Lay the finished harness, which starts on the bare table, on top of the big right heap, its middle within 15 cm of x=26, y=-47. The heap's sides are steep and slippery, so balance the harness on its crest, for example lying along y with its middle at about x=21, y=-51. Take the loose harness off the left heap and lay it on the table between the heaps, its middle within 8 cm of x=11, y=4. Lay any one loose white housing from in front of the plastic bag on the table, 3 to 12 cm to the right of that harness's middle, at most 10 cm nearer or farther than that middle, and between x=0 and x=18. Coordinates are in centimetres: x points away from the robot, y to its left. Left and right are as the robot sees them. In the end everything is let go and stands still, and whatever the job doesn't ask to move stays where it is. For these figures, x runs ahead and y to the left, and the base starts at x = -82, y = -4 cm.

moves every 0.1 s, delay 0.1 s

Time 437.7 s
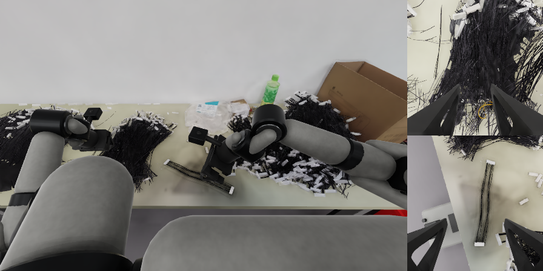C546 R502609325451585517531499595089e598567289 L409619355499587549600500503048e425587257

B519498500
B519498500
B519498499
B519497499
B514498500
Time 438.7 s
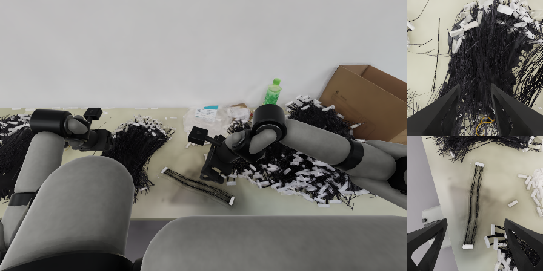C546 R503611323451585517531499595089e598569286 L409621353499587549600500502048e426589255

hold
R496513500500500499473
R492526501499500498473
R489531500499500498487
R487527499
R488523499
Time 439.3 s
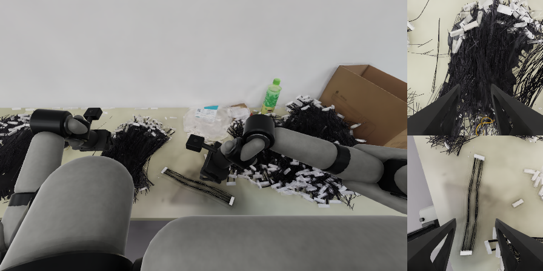C546 R501621323454587517532499595061e596571287 L409621353499587549600500502048e426589255

R491519499499500500500
R494510499
R493508499
R494509499500499500500
R495510498
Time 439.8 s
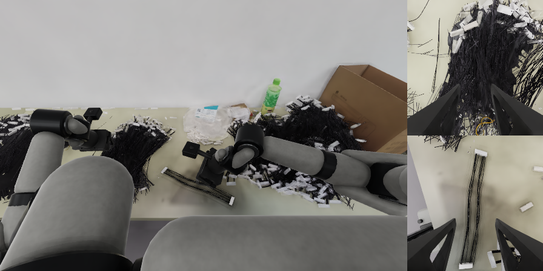C546 R498628324455588516532499595062e593574287 L409621353499587549600500502048e426589255

R494508499
R494507500
R495508498500500500500e493511497
R495508498e493512497
R495506496
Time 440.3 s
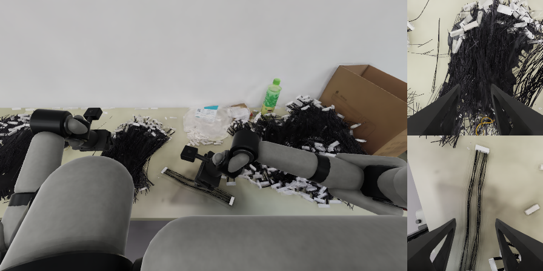C546 R497633323455588516532499595062e591576287 L409621353499587549600500502048e426589255

R497502499
R499501500
hold
hold
hold
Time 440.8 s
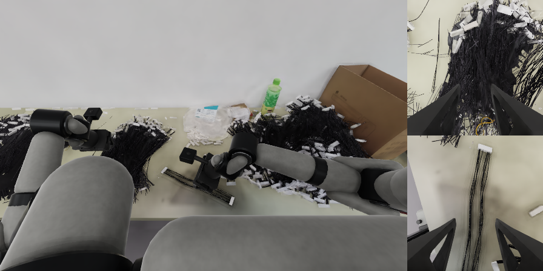C546 R496634323455588516532499595062e590578286 L409621353499587549600500502048e426589255

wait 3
R496509502500500499490
R492517503499500499490
R491517502499500500495
R492508499
R494506500
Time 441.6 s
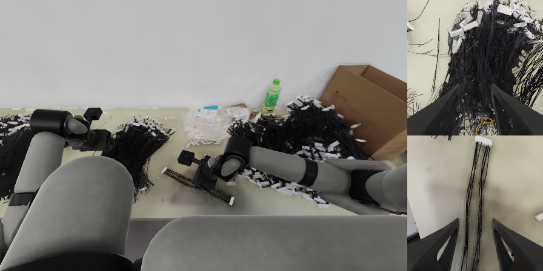C546 R494639324457589515533500595051e587580287 L409621353499587549600500502048e426589255

R494507501
R495509500
R495504499e496507497
R496504500e497507496
R497506498
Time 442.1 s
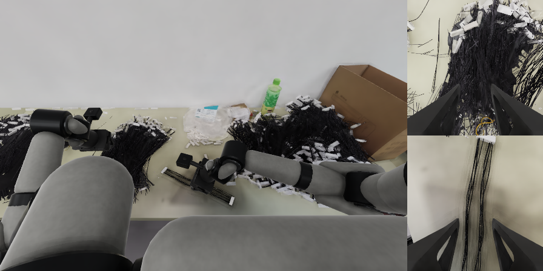C546 R493643324456589515532500595051e586581286 L409621353499587549600500502048e426589255

R498502501
R499503501
R498504501
R498504501
R498501501500500501460
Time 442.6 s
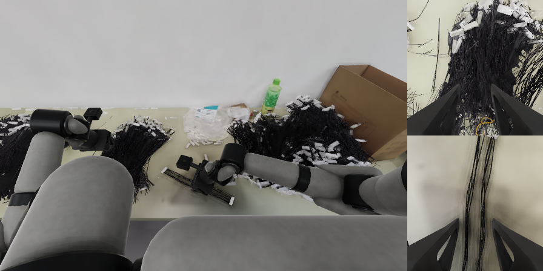C546 R493646325457589515532500595051e585583285 L409621353499587549600500502048e426589255

R497498501501500501460
R498498501501500501464
R498498501501500501472
R498498501501500501472
R499499501501500500472
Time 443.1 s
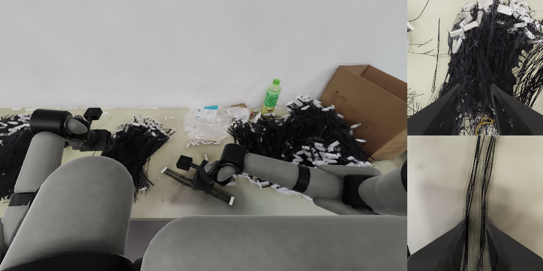C546 R493646325456589515532500595029e585583285 L409621353499587549600500502048e426589255

hold
hold
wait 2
R500484500
R500468500
R503453502
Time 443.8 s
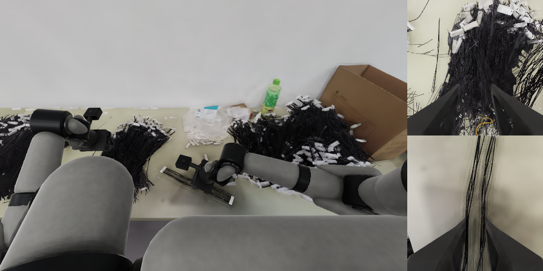C546 R492642324456589515532499595029e585582286 L409621353499587549600500502048e426589255

R510446510
R522452518500498499490
R533462524499494498490
R538474528499495497490
R532478527500496498490
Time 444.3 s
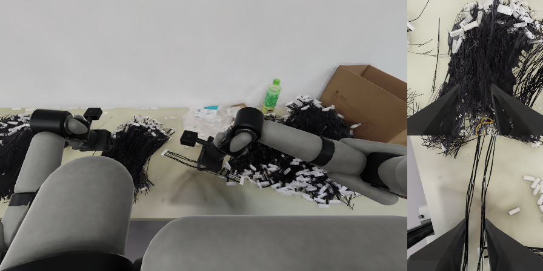C546 R500620331456589512526500596029e592570291 L409621353499587549600500502048e426589255

R528482522500496498490e518456502
R522489516500498498490e512469500
R523488517500498498490
R524487516498496499490
R531483524500497497490
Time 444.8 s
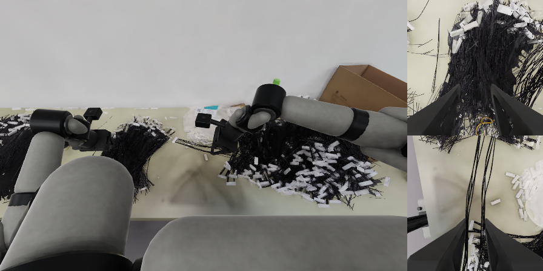C546 R510611339455589508519501598029e599552292 L409621353499587549600500502048e426589255

R523488518
R521488515501498499490
R525486517500496499490
R535484523500497497490
R524488516
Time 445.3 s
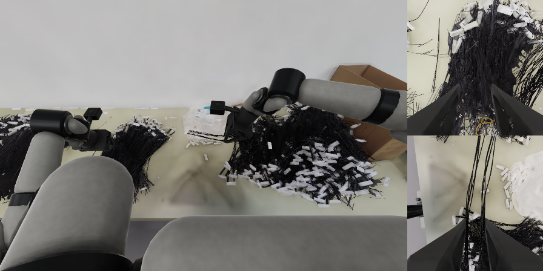C546 R521605347458590504512501599029e603541289 L409621353499587549600500502048e426589255

R524489512500498499490
R530489512500497499490
R540488517501498498490
R529491512
R528493507
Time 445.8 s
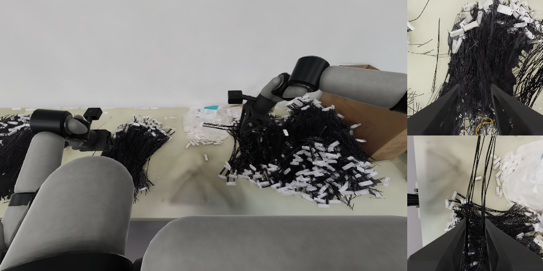C546 R535601354459591503507500600029e607534285 L409621353499587549600500502048e426589255

R533494505500500499490
R542494508500501497490
R532496506
R528496503
R533496501500499499490
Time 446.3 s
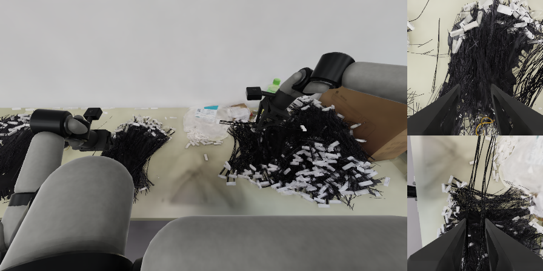C546 R548599356461592502506500600029e611530280 L409621353499587549600500502048e426589255

R543498502
R533499502
R530500500499501498490
R533499500
R541499501
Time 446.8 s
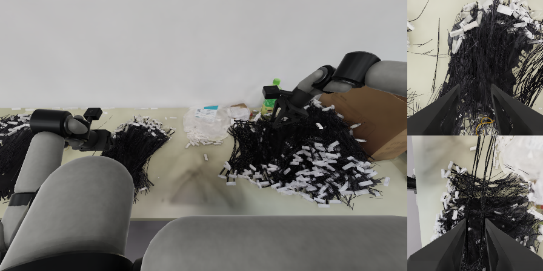C546 R562598356462592502504500600029e614527275 L409621353499587549600500502048e426589255

R533500500500501498490
R530501499
R532499499
R542500500499501498490
R533500499
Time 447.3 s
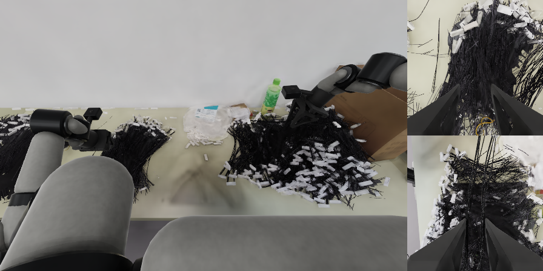C546 R578598356463593502503499600029e616526270 L409621353499587549600500502048e426589255

R528499499
R530499499500499499490
R535499499
R530500498
R518499499e503504498
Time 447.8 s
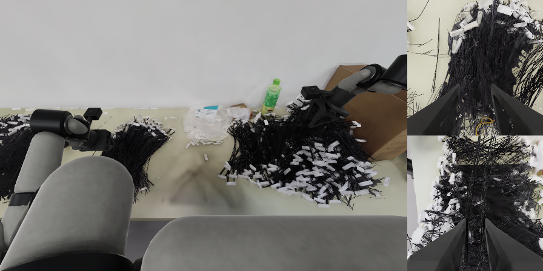C546 R593599356465594502503499600029e617525268 L409621353499587549600500502048e426589255

R514499499
R514501497498500499490
R514501497
R513499500
R510498500
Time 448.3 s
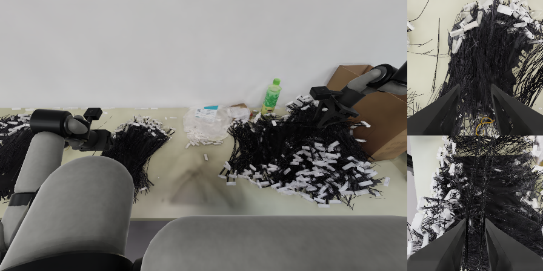C546 R599599356466594501503500600029e618526267 L409621353499587549600500502048e426589255

R511499499
R510499499500500499490
R511499499
R509498499
R507498499
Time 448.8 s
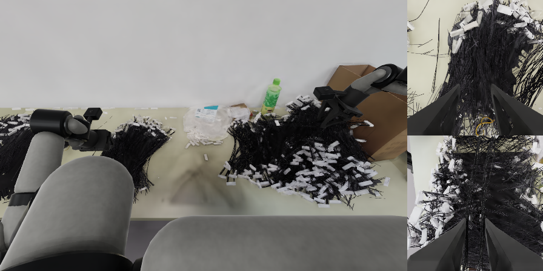C546 R602599356466594501502500600029e618527267 L409621353499587549600500502048e426589255

R504498499
R504498499
R504498499
R504498500
R504499500
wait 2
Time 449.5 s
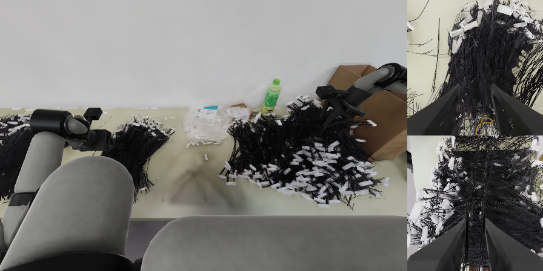C546 R603598356467594501503500600029e618527267 L409621353499587549600500502048e426589255

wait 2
R502511500499499500490
R503521500
R500520499
R496518500499498500490
R498516502
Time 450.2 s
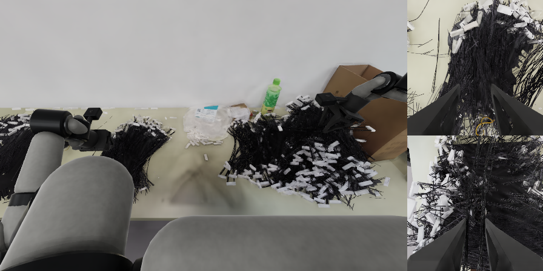C546 R606604355468595499502502600029e618529268 L409621353499587549600500502048e426589255

R499515502
R497510501
R497508502
R497508503
R497508502
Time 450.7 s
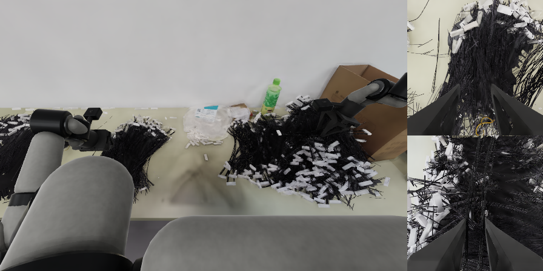C546 R606609355468595498501502600029e618532270 L409621353499587549600500502048e426589255

R497509502
R497508502
R497509502
R497506502
R497503502
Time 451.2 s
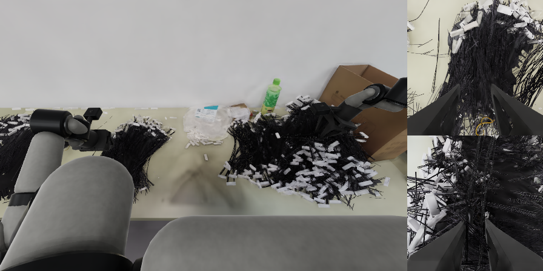C546 R606613355468595498501503600029e618534270 L409621353499587549600500502048e426589255

R496501503
R496501503
R498500502
hold
hold
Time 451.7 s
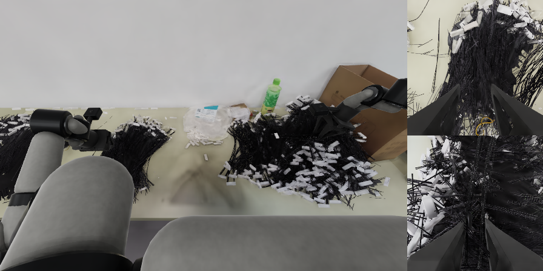C546 R606614356468595499501502600029e617534271 L409621353499587549600500502048e426589255

R499501500500499500514
R500501500500499500510
R500500500500499500509
hold
hold
hold
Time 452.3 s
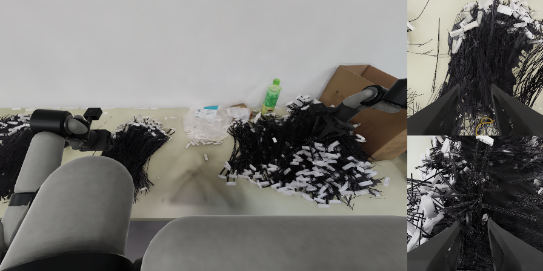C546 R606614356468595499500502600038e617534271 L409621353499587549600500502048e426589255

R499486501
R499473501
R491458498501504502540
R486451493502510504540
R486457490502510504527
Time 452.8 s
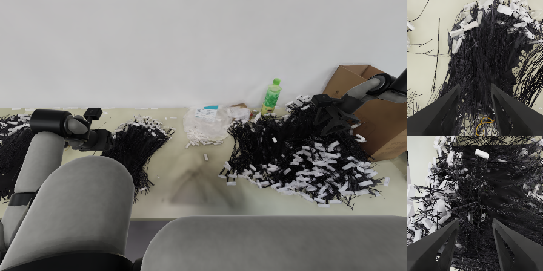C546 R603602356466594500503501600062e618529268 L409621353499587549600500502048e426589255

R489468490501510504508
R495484493500506502500
R499496496
R499501498
R500502498
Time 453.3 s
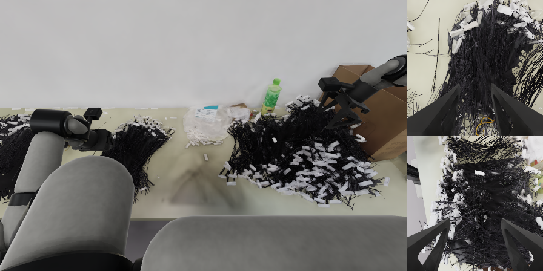C546 R599591353463593505512499599079e618521262 L409621353499587549600500502048e426589255

R500502498
hold
hold
hold
hold
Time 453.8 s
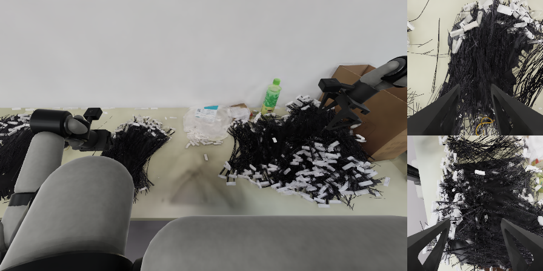C546 R599592353463593505513500599079e618521262 L409621353499587549600500502048e426589255

hold
L499515501499500500494
L499528503498500500494
L500524501498500500488
L499518501499499500489
L498517503500499501493
L500520502499500500500
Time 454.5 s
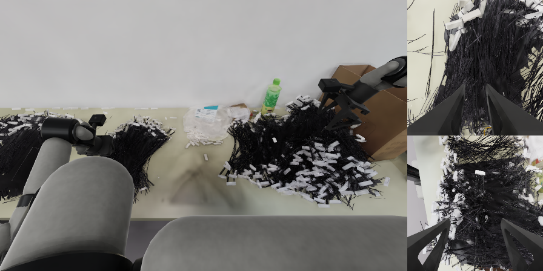C546 R599592353463593505513500599079e618521262 L409630354498588547600501503033e426590255

L500515502e496496501
L499512501e495495500
L498509501
L499507500
L501507499
